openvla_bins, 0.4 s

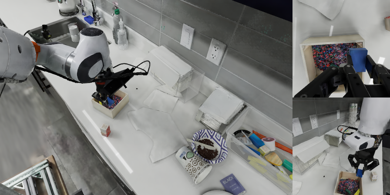R -171 10 849, 0 63 78, -61 61 -50, 28. Camera 769, 0 -64 -76

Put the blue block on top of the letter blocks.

124 158 105 128 112 110 0
